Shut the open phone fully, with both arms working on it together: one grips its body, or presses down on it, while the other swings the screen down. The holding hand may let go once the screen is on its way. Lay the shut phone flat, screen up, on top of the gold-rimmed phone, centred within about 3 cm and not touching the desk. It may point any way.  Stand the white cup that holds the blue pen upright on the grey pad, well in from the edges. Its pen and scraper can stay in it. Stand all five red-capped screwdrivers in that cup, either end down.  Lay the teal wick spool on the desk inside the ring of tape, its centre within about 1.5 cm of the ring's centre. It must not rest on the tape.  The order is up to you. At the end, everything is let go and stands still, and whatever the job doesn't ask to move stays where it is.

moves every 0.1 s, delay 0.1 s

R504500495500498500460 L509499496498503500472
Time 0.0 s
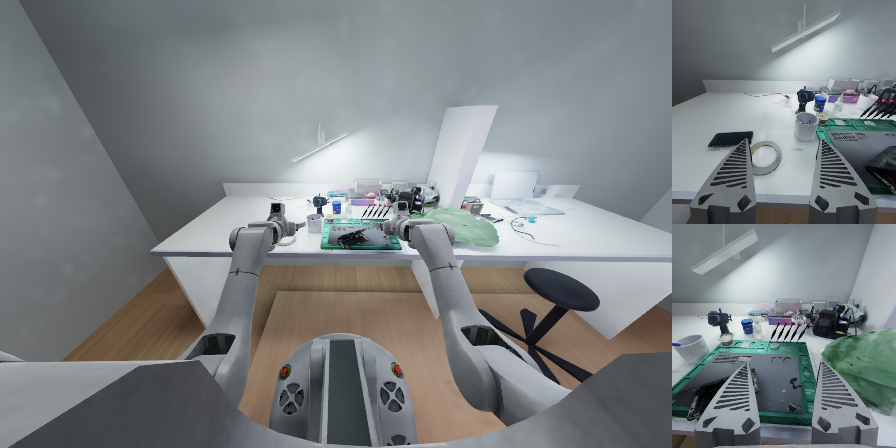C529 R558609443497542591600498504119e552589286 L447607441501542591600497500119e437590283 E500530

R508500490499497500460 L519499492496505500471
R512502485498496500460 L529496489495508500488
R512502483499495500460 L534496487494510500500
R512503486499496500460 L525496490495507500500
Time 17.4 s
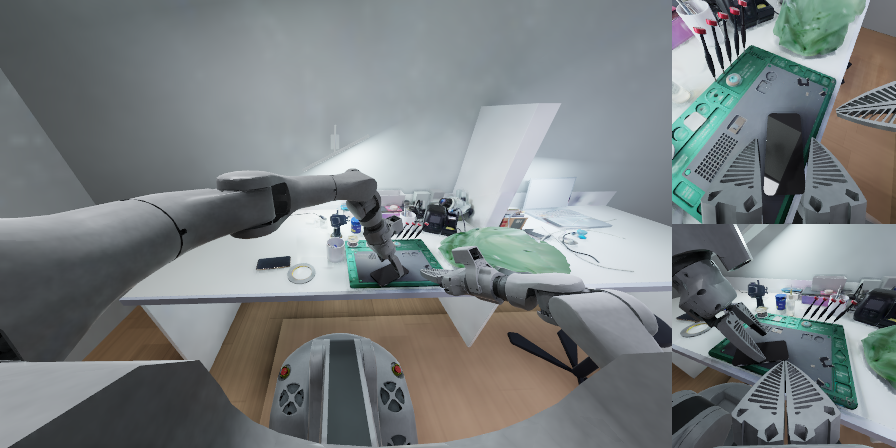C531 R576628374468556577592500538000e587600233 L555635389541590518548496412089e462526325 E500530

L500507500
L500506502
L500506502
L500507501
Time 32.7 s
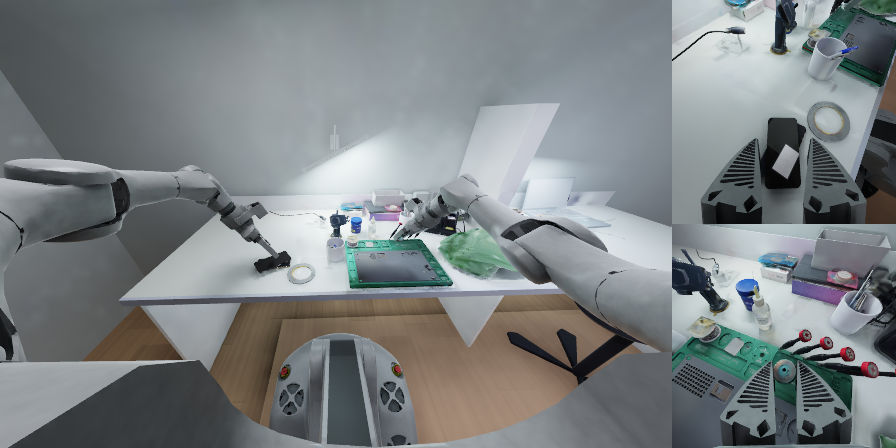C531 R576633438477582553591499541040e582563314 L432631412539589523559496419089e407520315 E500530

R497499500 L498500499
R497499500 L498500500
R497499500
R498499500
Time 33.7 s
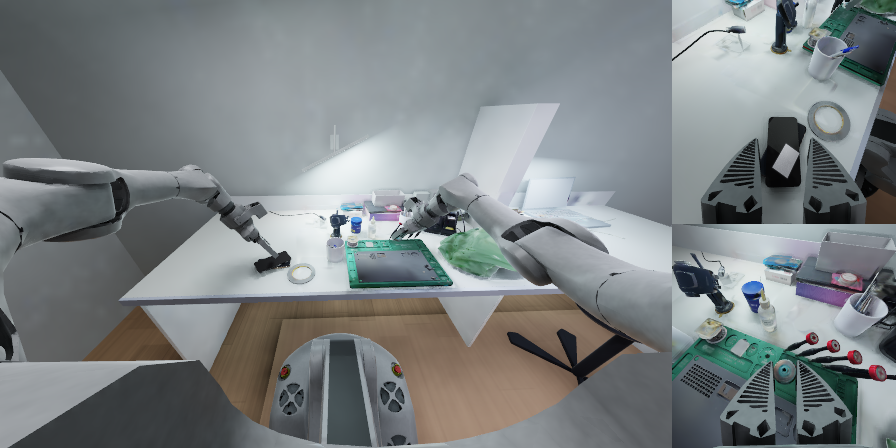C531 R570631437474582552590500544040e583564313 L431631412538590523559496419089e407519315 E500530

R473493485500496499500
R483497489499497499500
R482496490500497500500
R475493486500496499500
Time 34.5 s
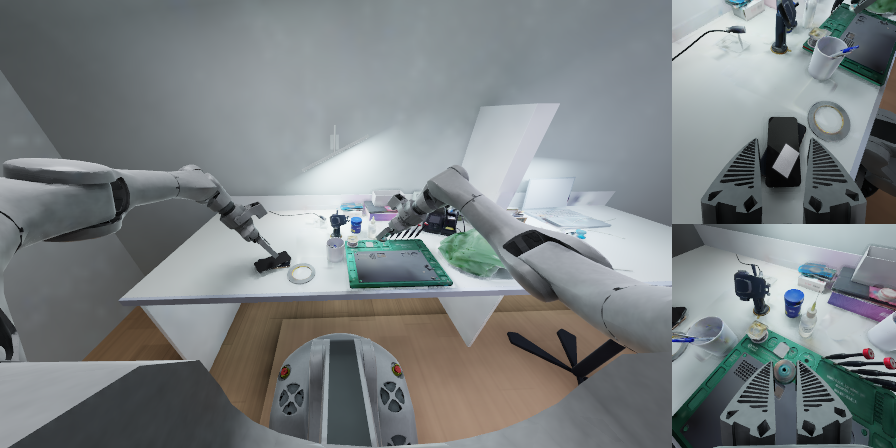C531 R550624426469582549584500554040e584569310 L431631412538590523559496419089e407519315 E500530

R469494484500495500500
R469493485500495499500
R469492485500495499500
R468492485500495499500e513487504
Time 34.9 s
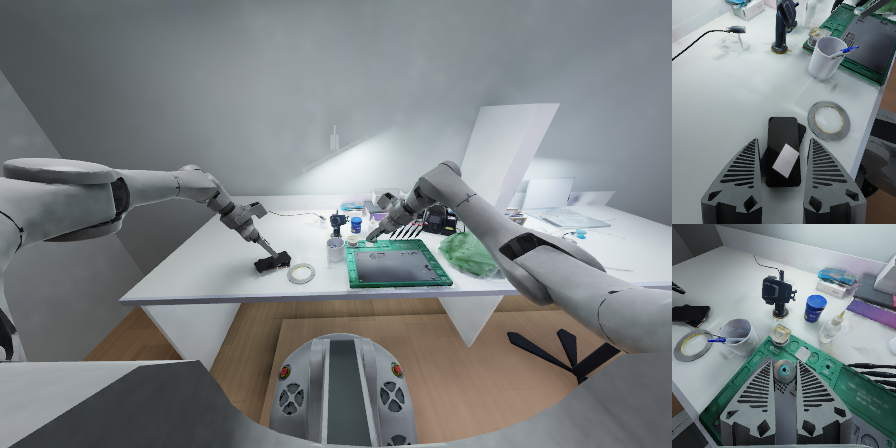C531 R533622417463582544578502562040e583570310 L431631412538590523559496419089e407519315 E500530

R478487491501496498500
R478485493502496499500
R475486491502496499500
R473489488501496499500
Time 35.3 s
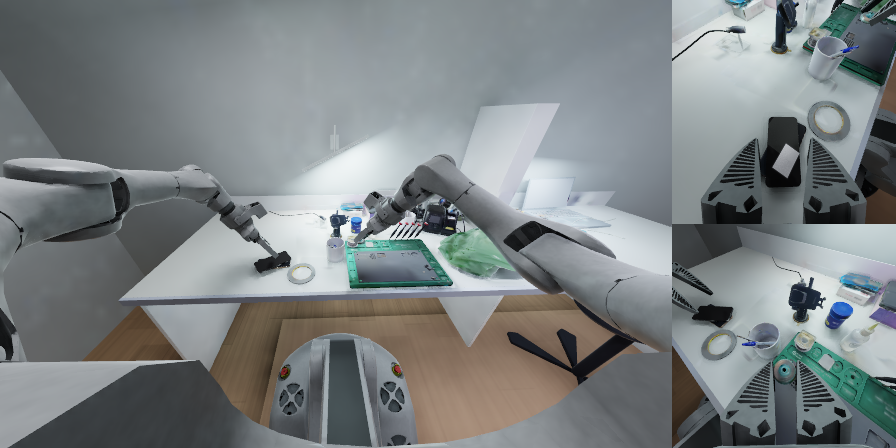C531 R522618412461582542575501566040e585566311 L431631412538590523559496419089e407519315 E500530

R474487490501496499500
R473488490501496499500
R471489490502495499500
R470490489502495499500
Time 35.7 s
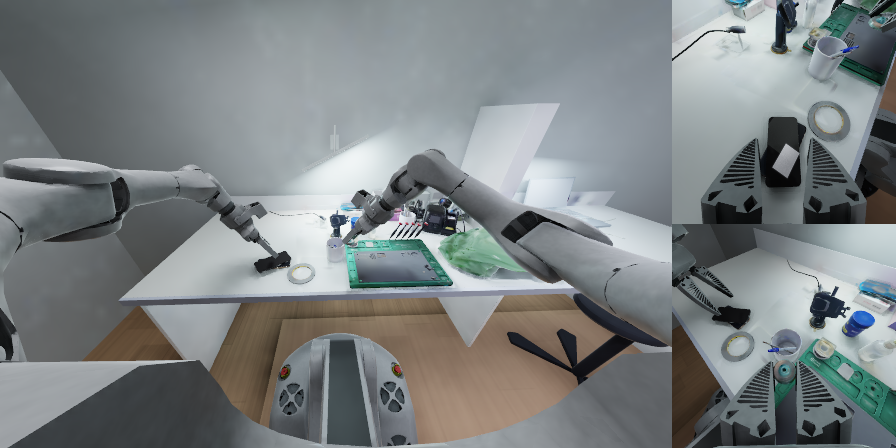C531 R510614407459582540570501571040e584562314 L431631412538590523559496419089e407519315 E500530

R468492489501495499500
R467493492501495499500
R466494493501495500500
R467504494500495500500e491490507
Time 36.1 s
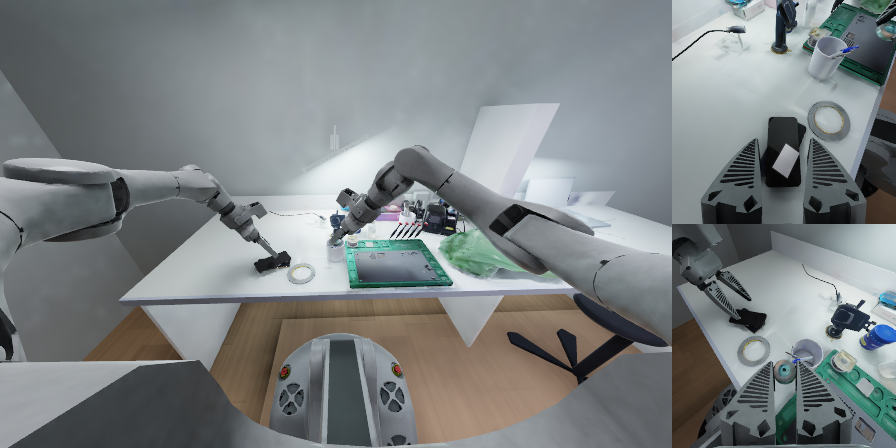C531 R495611401455582537564500577040e580560317 L431631412538590523559496419089e407519315 E500530

R468512495500495499500e494489507
R471507503503496500500
R471512502502495500500
R472521500501495500500
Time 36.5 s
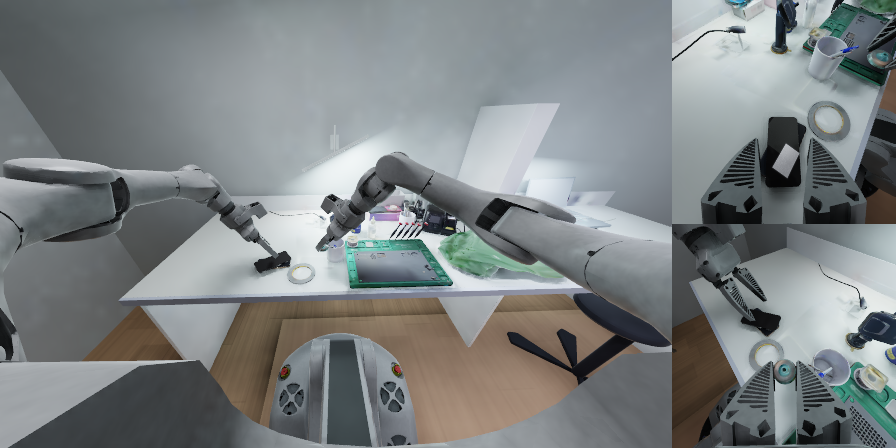C531 R484617398454582533558500581040e576558319 L431631412538590523559496419089e407519315 E500530

R473521501501495500500
R473523500501495500500e490497503
R474523501501495501500e489497503
R473518503502495501500
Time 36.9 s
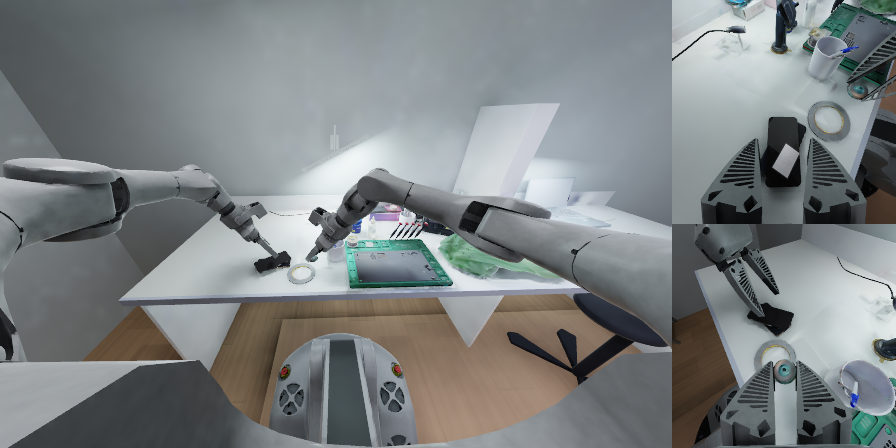C531 R473628396451582529552501585040e571559319 L431631412538590523559496419089e407519315 E500530

R477521502502496500500
R480521500501496500500
R485520500
R488516500501498500500
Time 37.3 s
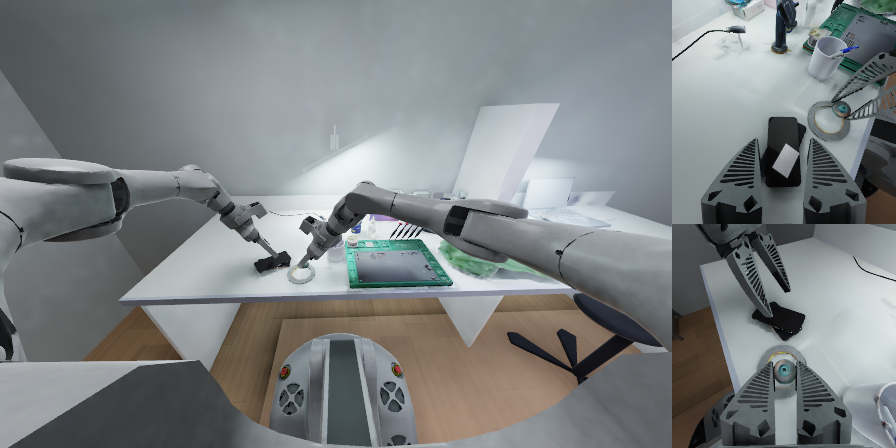C531 R465636396449582527547500588040e565560319 L431631412538590523559496419089e407519315 E500530

R493510500
R497509501
R499511502
R499512501
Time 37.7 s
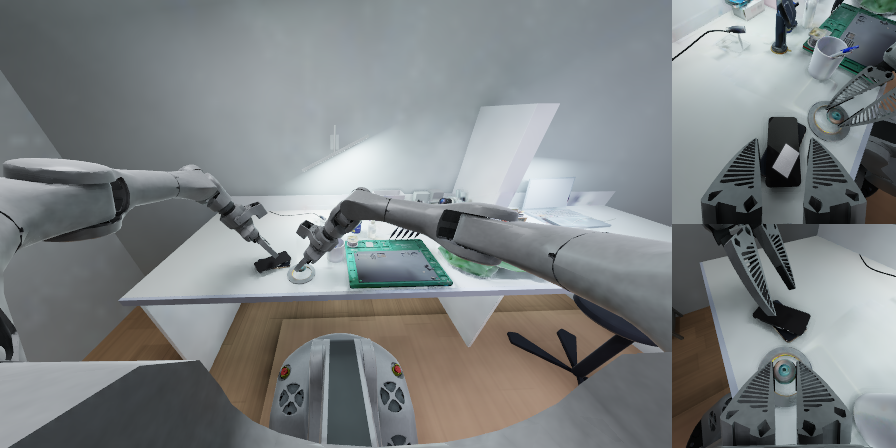C531 R462640396449582527546500589040e562561318 L431631412538590523559496419089e407519315 E500530

R500510501
R500509500
R500509501
R500509501
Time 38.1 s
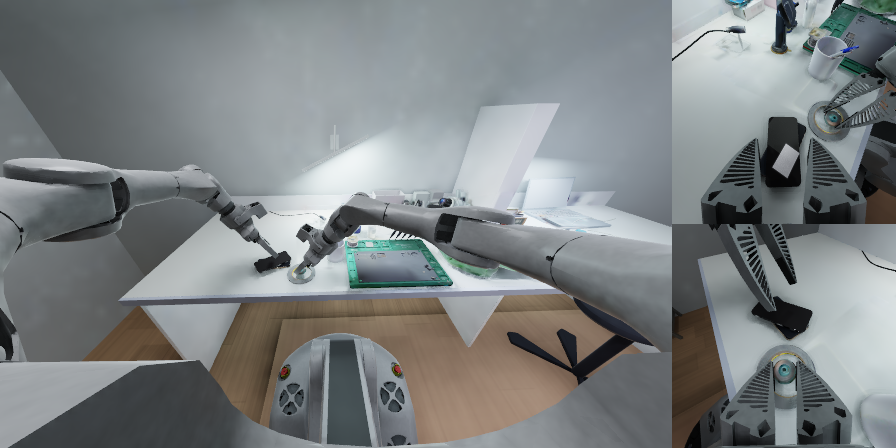C531 R461644396449582527546500589040e561563318 L431631412538590523559496419089e407519315 E500530

R500508501
R500506501
R500503501
R501502501
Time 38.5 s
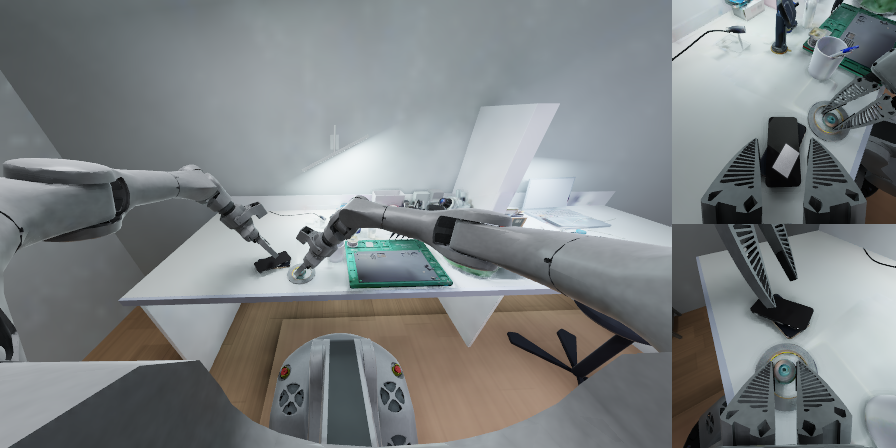C531 R461645396449582527546500589040e561563317 L431631412538590523559496419089e407519315 E500530

R501502501
R501502501
R501502502
hold
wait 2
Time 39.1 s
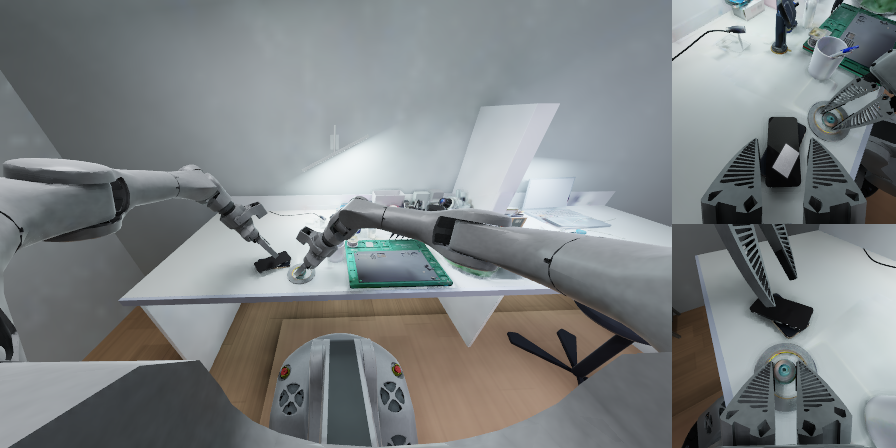C531 R461646396449582527546499589040e561564317 L431631412538590523559496419089e407519315 E500530

R500500500500499500514 L505500500501500498529
R500500500500499500513 L510499500502500497529
R501488501500500500508 L514499500502500496515
R501478501 L514500499502501496500
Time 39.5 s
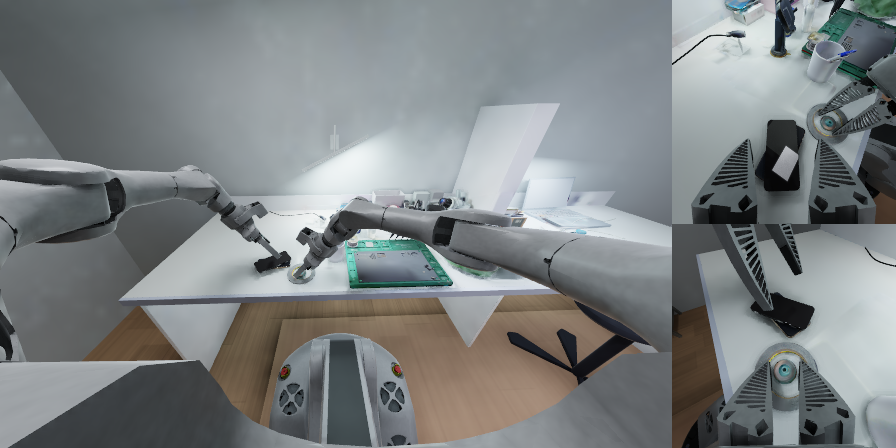C531 R461646396449582526545500589051e561563318 L433630412540588524559496419116e406520314 E500530

R507469504 L514500499503501496500
R513466505500501501500 L515500499503501496500
R513471505 L513500499502501497500
R518475505501502501500 L514500500502501496500
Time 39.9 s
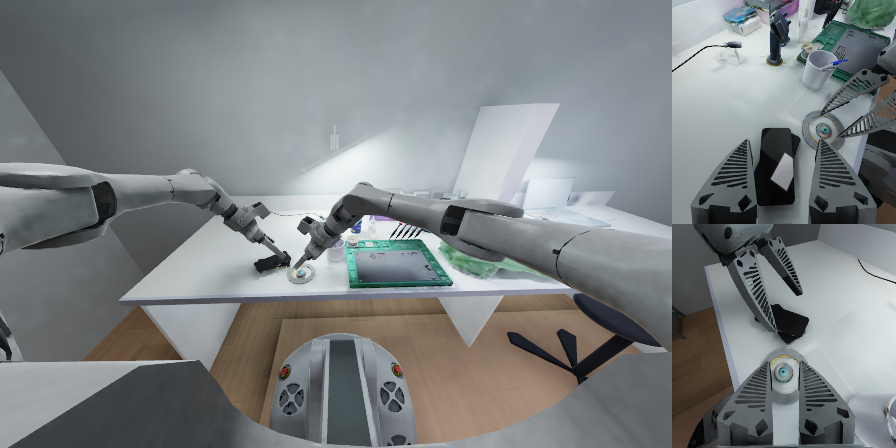C531 R463634396448581526545500589051e565559319 L438630412544586527557496418116e403520311 E500530

R523473506 L516499500503500496500
R527473507501502501500 L516500499503500496500
R517482505e515497499 L510500499501501497500
R518483505501502501500 L511501500502501497500
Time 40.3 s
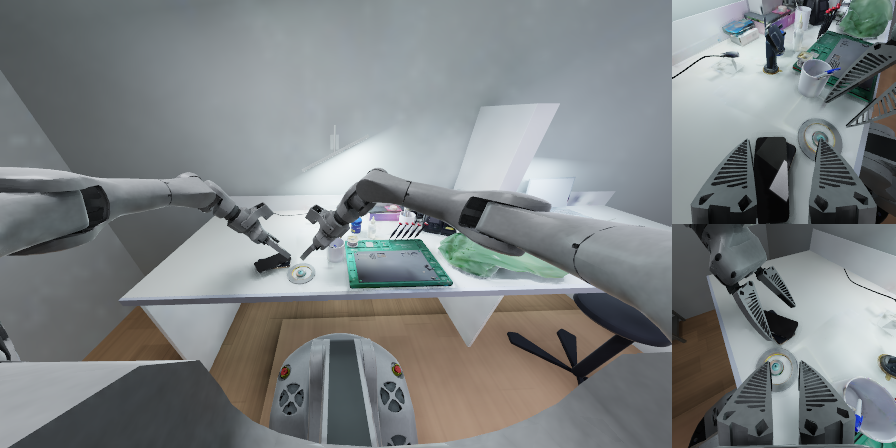C531 R471624399447580529547499588051e573556320 L444629412548582529557496418116e401521310 E500530

R523480503500502502500 L516499500503501495500
R528476505500502502500 L518499499503501495500
R519484503 L511500499502500497500
R520486504501501501500 L513500499502500496500
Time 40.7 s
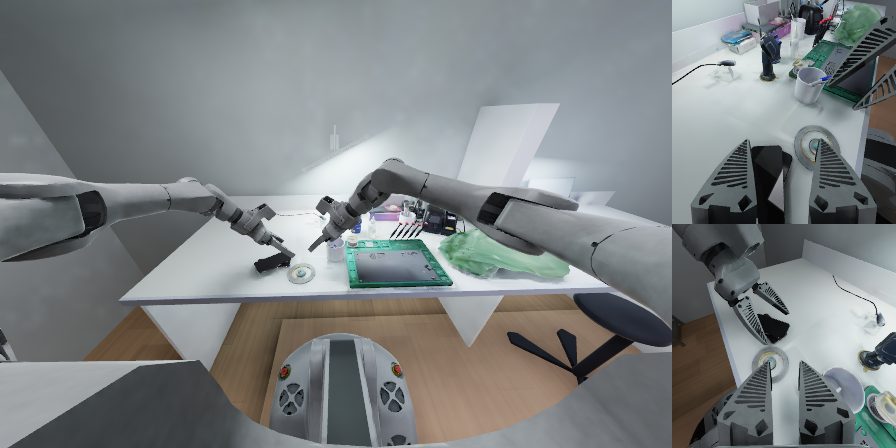C531 R480615401446578531549499587051e581554319 L449628412553579532555496417116e399523308 E500530

R527484504501502502500 L517499500503500495500
R533481507501502503500 L519500499503501495500
R521489504 L512500499502501497500
R523492507500502501500 L512499499502500497500
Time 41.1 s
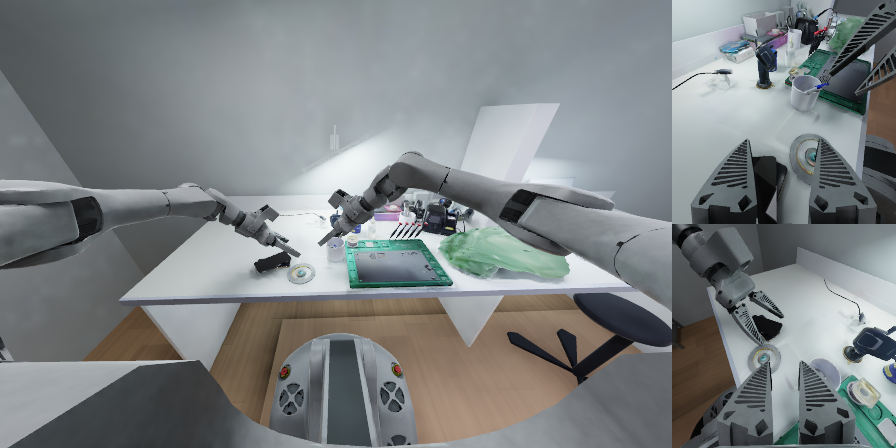C531 R488611402445577533551500586051e588553317 L454628412557575534554496416116e398524307 E500530

R530493508501502502500 L517498500503500495500
R537492511502502502500 L519499499504501495500e495512495
R525496507 L512500499502501497500
R525499506501501501500 L510505496501501497500
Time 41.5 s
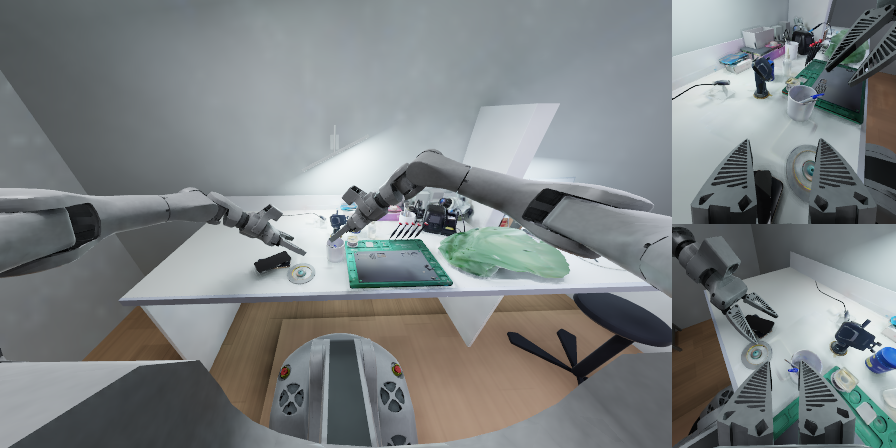C531 R499608405444575535553499585051e596551314 L460626413561570537554497416116e397527306 E500530

R530500506501501502500 L515501499503501496500
R538502508501502502500 L519499500504500495500
R525503505 L512500499502500496500
R525503505500502501500 L511500498502500497500
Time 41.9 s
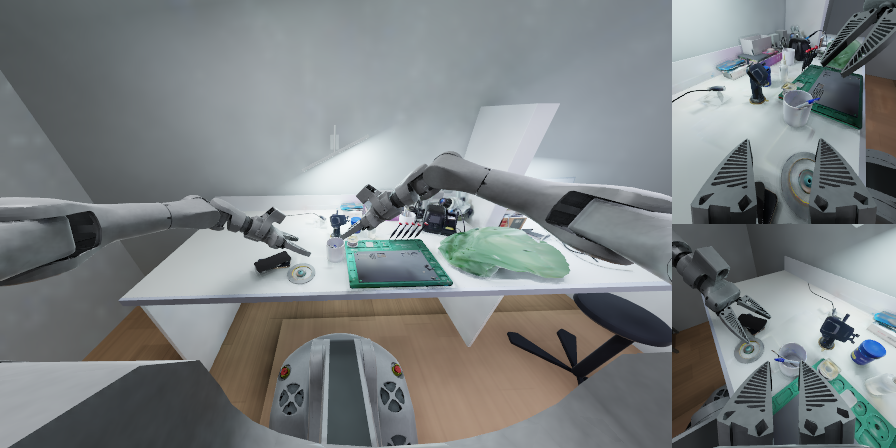C531 R510608408443573537554499584051e602551310 L466626412565566538553498415116e396529305 E500530

R532502506500502502500 L515498500503500496500
R539502508 L519498499503501495500
R526503505501501501500 L512500499502501496500
R525501505501502501500 L512499499502500496500
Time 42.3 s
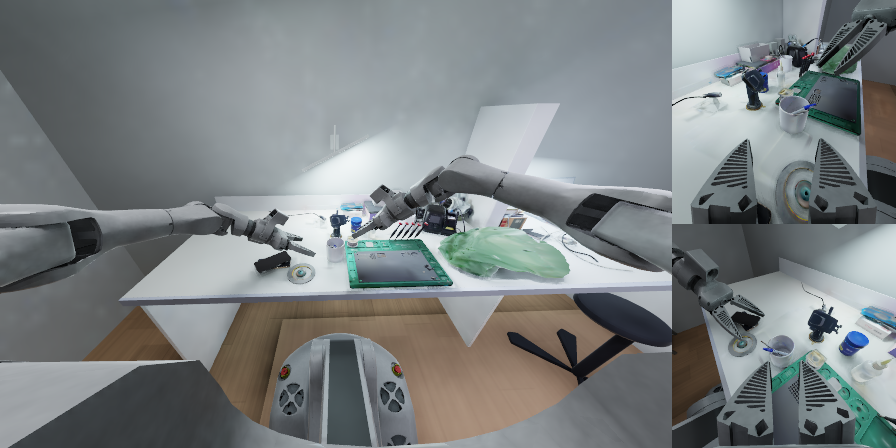C531 R522608411442572539555500583051e607550306 L471626412568562540552499414116e396531305 E500530

R531501506501502501500 L514498500502500496500
R538501508501502502500 L517498500503500496500
R525502505 L512499500502500497500
R525503505500501501500 L510500499501500497500
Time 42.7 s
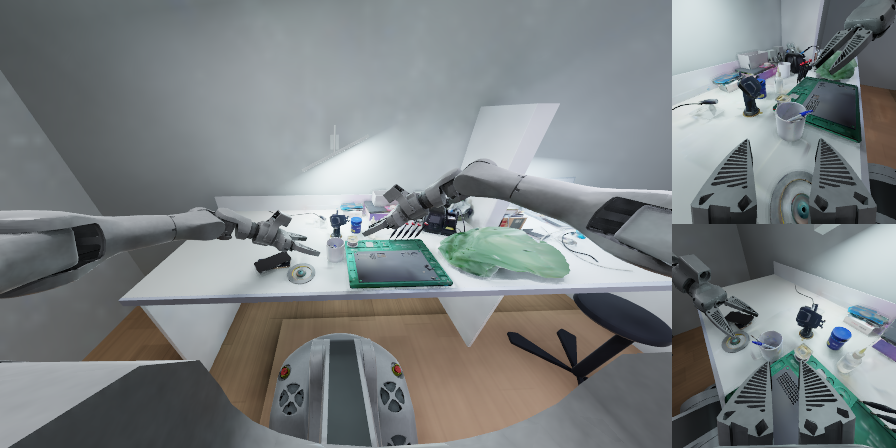C531 R533608414441570541557500582051e612550302 L475625412570557542551499414116e396533305 E500530

R527502505501501501500 L510498500502500497500
R529502505 L509498500502500497500
R523502503500501501500 L508499500
R514502502 L506499500
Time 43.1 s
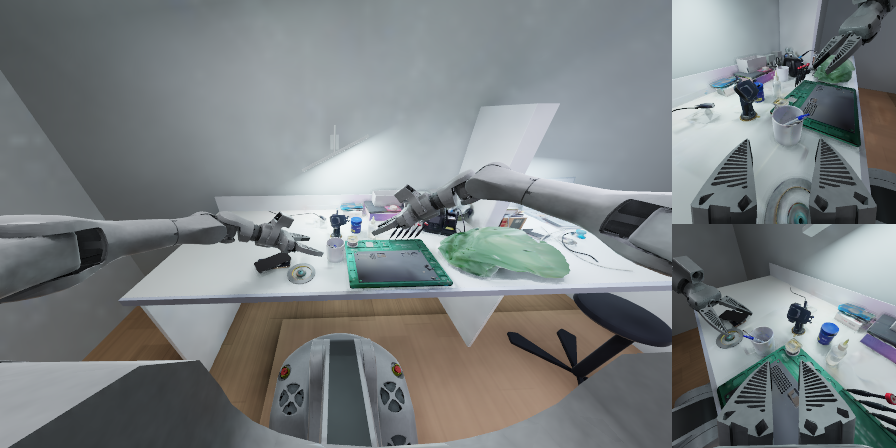C531 R542608416441568543558500581051e614550299 L479625412572554542551500414116e396535305 E500530

R512502501 L506498501501500498500
R512502501500501500500 L506498501
R512502502e501505496 L506499500501500498500
R510502501e500505497 L505499501e499507497
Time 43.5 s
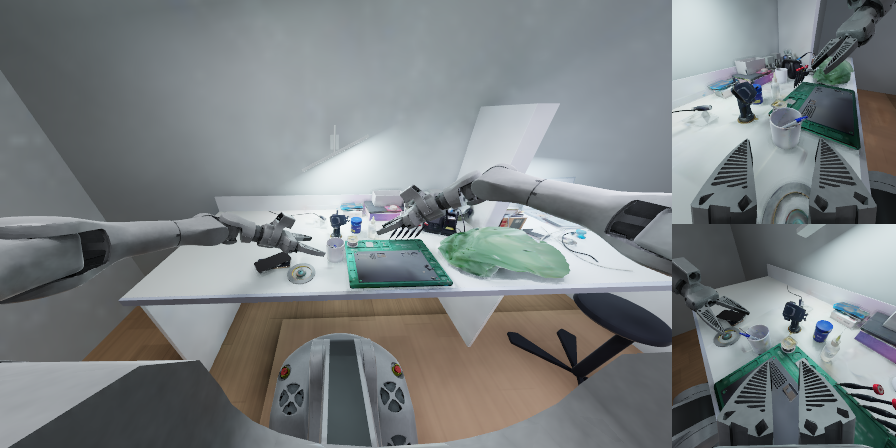C531 R548607418441567544559499581051e614550299 L481625412573553543550500414116e397536305 E500530

R508505499 L504499501501499498500e499507497
R507502500500500501500 L504507495
R506499501 L504503498501500499500
R507500501 L504499500
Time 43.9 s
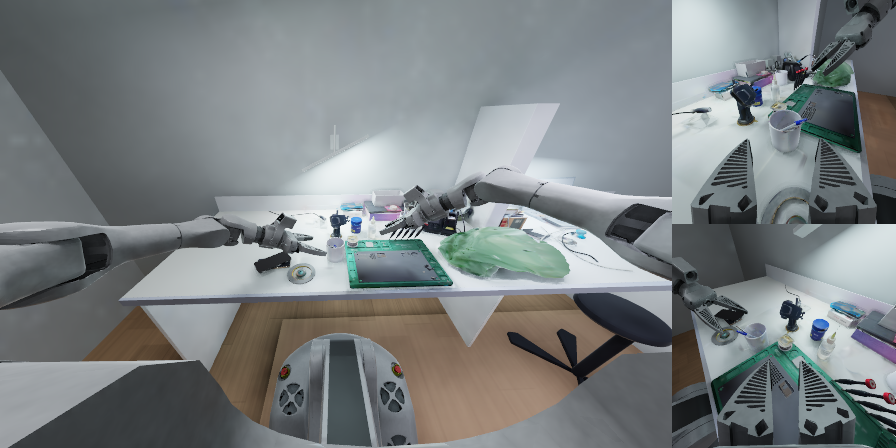C531 R550609417441567544559500581051e614551298 L482625412574551544551500414116e396537304 E500530

R506500501 L502500500
R503499500
hold
hold
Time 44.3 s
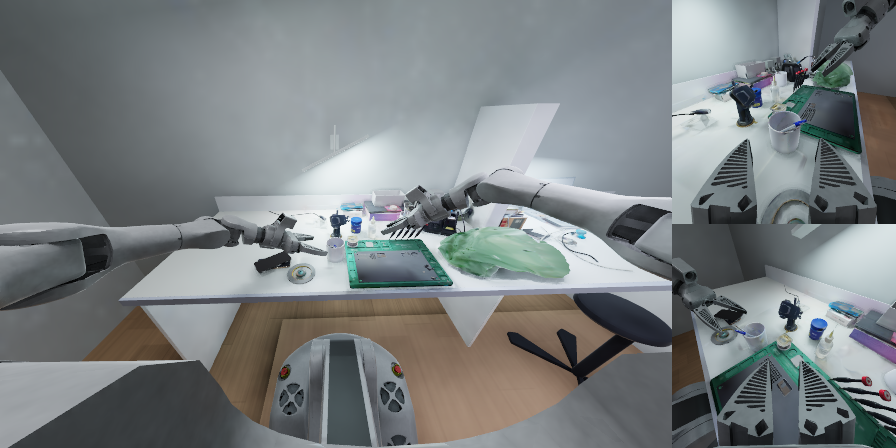C531 R552609418441567544559500580051e615551298 L482624412574551544551500414116e396538304 E500530

hold
hold
L506504503
L512507507
L519512511
